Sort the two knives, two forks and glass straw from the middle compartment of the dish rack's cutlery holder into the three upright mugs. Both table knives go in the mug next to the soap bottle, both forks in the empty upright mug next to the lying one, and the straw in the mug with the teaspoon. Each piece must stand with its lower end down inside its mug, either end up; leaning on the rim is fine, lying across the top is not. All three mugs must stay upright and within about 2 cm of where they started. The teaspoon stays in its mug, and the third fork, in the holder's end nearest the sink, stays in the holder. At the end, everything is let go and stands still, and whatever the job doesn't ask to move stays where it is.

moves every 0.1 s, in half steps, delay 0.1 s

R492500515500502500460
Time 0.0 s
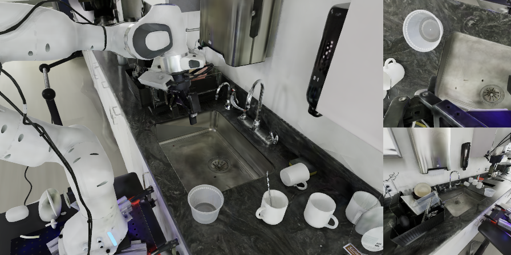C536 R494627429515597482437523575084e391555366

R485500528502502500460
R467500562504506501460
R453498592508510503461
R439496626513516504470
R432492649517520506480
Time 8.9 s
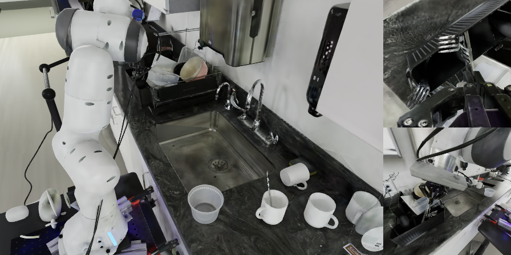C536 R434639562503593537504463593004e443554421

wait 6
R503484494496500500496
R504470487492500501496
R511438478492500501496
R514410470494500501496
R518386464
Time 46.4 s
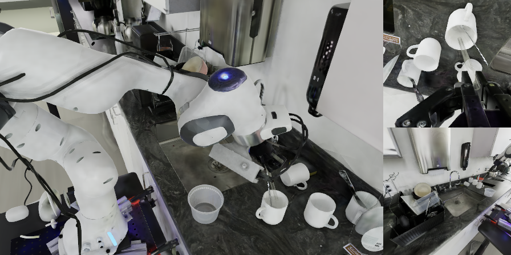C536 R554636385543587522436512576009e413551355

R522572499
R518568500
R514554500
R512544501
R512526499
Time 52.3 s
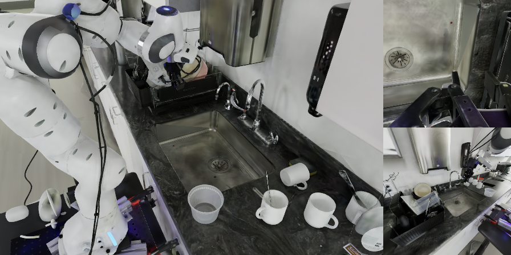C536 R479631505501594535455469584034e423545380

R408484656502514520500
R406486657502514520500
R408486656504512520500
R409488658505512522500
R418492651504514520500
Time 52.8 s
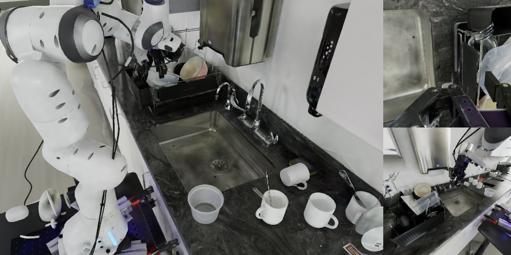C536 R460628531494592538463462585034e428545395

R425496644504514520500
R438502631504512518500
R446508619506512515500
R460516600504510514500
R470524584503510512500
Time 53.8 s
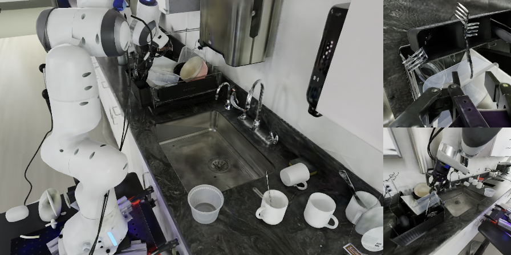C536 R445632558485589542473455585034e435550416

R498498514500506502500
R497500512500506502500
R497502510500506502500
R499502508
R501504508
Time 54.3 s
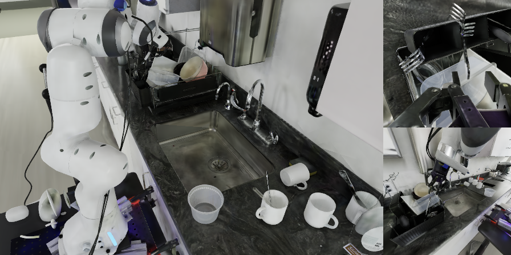C536 R444631559484589543475455586034e435551416

R503502506
hold
hold
hold
hold
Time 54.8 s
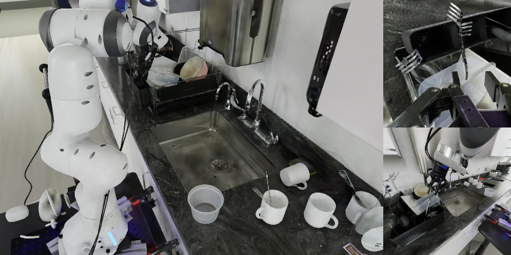C536 R444632560484589543476454586034e435551417

hold
hold
R500502502
R501504508
R502508514
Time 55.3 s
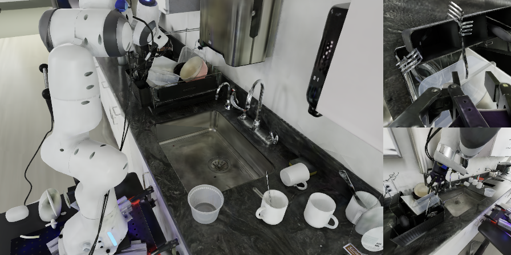C536 R445632560485589543475455586034e435551417

R500512516
R500516516
R500516514
R497516512
R497516512
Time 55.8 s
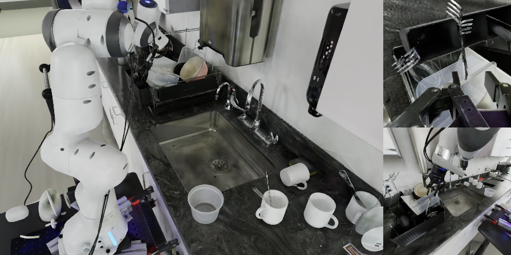C536 R445634562485589543475455586034e436552419

R497512510
R497514510
R497514510
R497512508
R497514508
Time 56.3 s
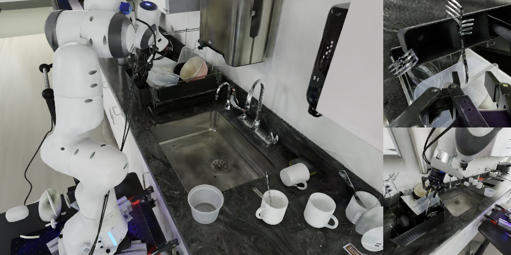C536 R444636564485589543475455586034e437553421

R497516506
R497516506
R497518506
R497518504
R497516504
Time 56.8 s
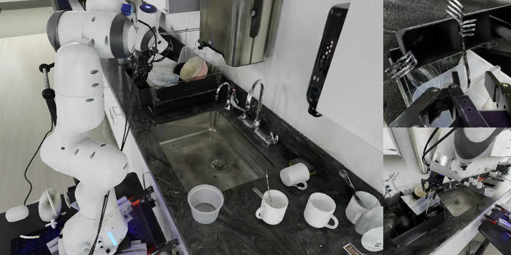C536 R444639564485589543475455586034e437554423

R496516502
R496518502
R498514502
R498512500
R500506498
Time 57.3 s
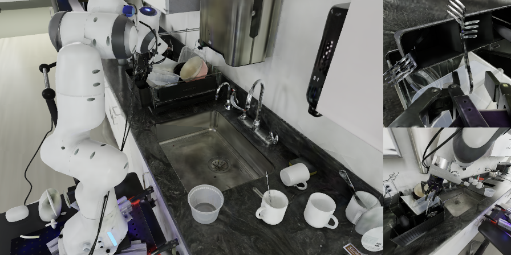C536 R443641565485589543475455586034e437555424

R500504498
hold
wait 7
R500500498500500500465
R500500498500500500465
R500500498500500500469
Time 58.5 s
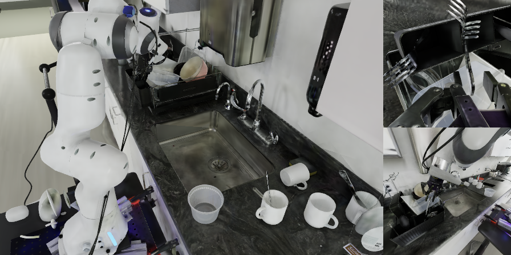C536 R443642565485589543475455586021e437555424

R500500498500500500478
R500498498500500500488
R500498498500500500495
hold
hold
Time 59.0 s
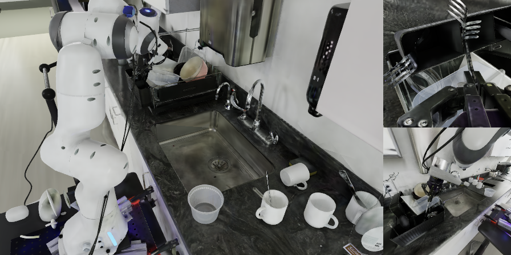C536 R443642565485589543475455586004e437554423

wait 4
R505482491496500500496
R510466485492500501496
R521432475492500501496
R535400470494500501496
R544378464
R548368462
R544376462
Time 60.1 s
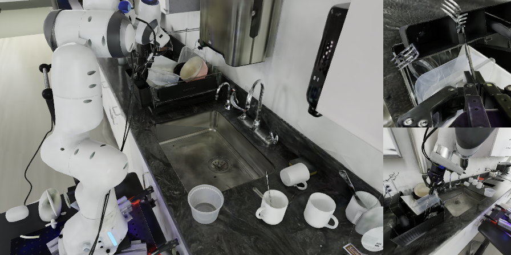C536 R447629562486590542476456586004e436552419

R536386467
R529406472496496502496
R524422479497496504496
R518442486497496504496
R515456490497496504496
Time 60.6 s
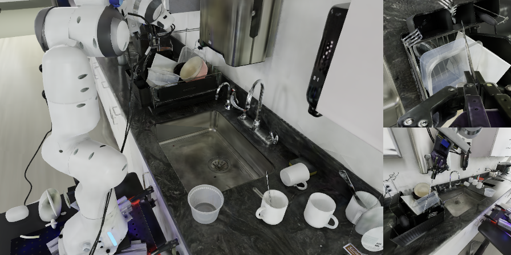C536 R454610556487590541477457587004e435549412

R507472495499494504496
R504484498499494504496
R502490498499494504496
R500492498499494504496
R502490498499494504496
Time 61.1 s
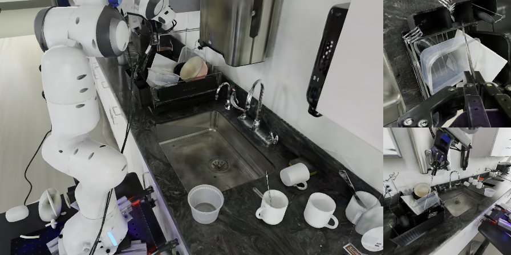C536 R455607555487590541477457587004e435549412

R500490500499496504496
R500492504
R499496506
R497502506
R497504506
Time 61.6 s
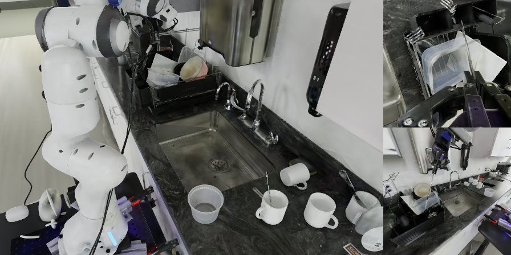C536 R455606555485590540476457587004e435549412

R497506506
R499504504
R499500504
hold
hold
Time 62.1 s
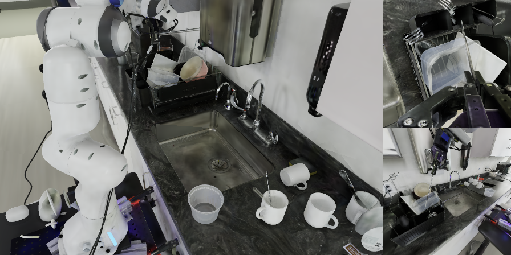C536 R455606555484590540476457587004e436549413

hold
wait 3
R505486489
R510472483498502498496
R518450449495506495496
R524432416491508493496
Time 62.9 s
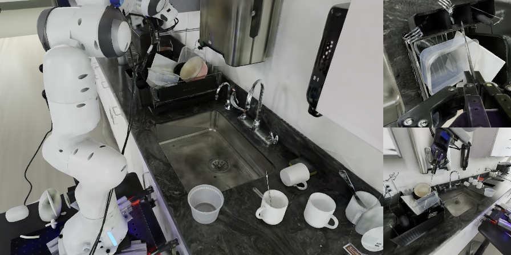C536 R456604555484590540476457587004e435549410

R533426373491512489496
R541426340490516485496
R552442314491518479496
R556458298491520477496
R563476291495522472496
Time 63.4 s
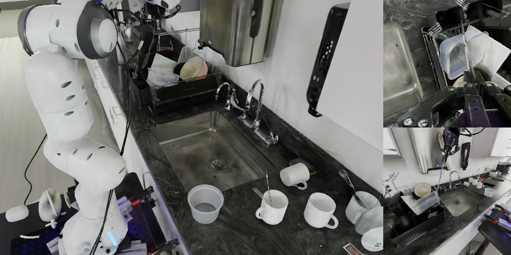C536 R462591536490592537478462590004e430546398

R569486290497522472496
R577498293498522468496
R583504294500522466496
R592510301504520463496
R599512308506520463496
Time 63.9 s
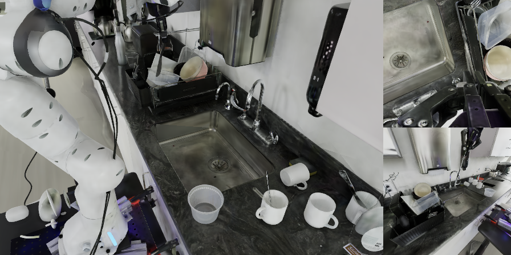C536 R475585504510593535485466593004e416546375

R608516317507520461496
R613520325509520459496
R619524334509520459496
R621528340509520459496
R626530347507520459496
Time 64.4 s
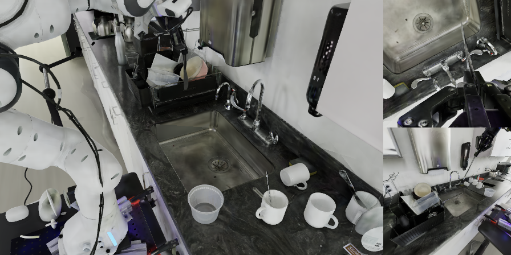C536 R496585474534587535491466594004e401553359

R629532353505520459496
R634536363503520461496
R637538370503520461496
R640542378502520466496
R643544384500520468496
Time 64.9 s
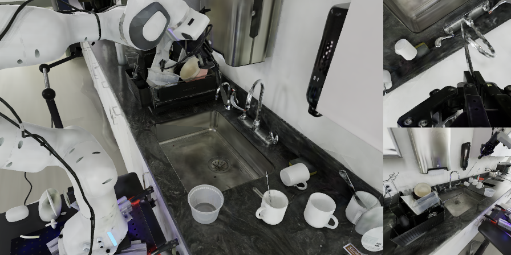C536 R524590447560575530499464593004e392557359

R646548393496520470496
R651550401495520472496
R656554410491520477496
R661558416492520481496
R666560423490522485496
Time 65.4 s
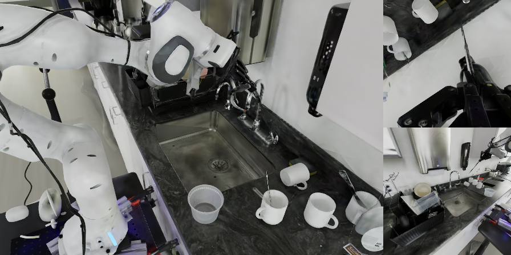C536 R548597428573565519507466594004e396552370

R671556431490524487496
R676556440489524491496
R679556446487524496496
R681558451486524500496
R682558455486526504496
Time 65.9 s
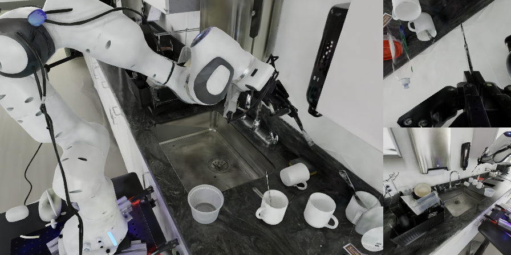C536 R579609411578563497523475594004e422545386

R675554462485526508496
R667552465483526510496
R652542473483524512496
R638538479483522512496
R617532486483520512496
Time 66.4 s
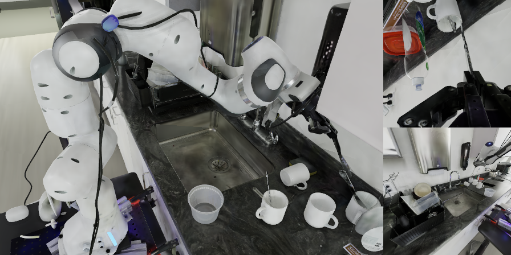C536 R603619402571568479540486591004e449547387

R602526491483518512496
R577514503483516508496
R560504509484514504496
R540498513488508501496
R524494513492504499496
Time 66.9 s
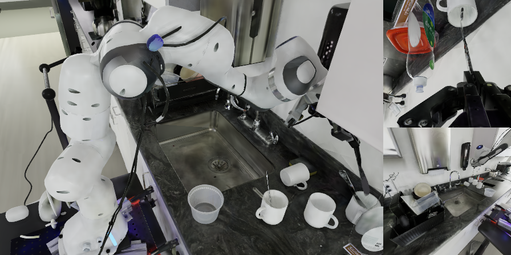C536 R618623399561571465552497585004e467554386

R515494510492500497496
R507494509494498497496
R505496509494498497496
R503498512494498497496
R501500510494498499496
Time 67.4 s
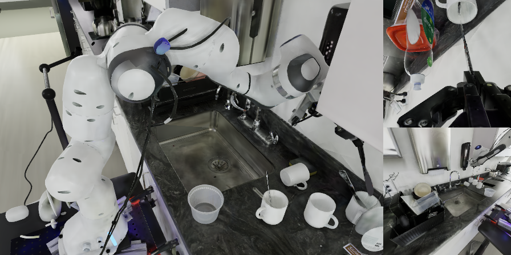C536 R620623399561570463553498585004e469556387

R501500508
hold
R501498496
R501500494
hold
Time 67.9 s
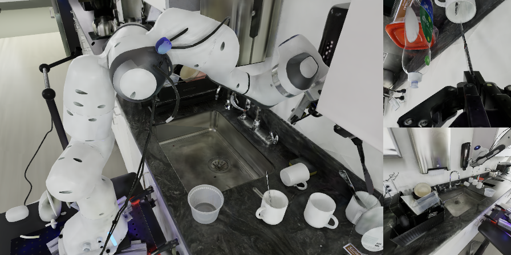C536 R620623400561569462552500585004e470556387

hold
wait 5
R508514501504498500496
R514530500
R520554496508496499496
R523570493510496499496
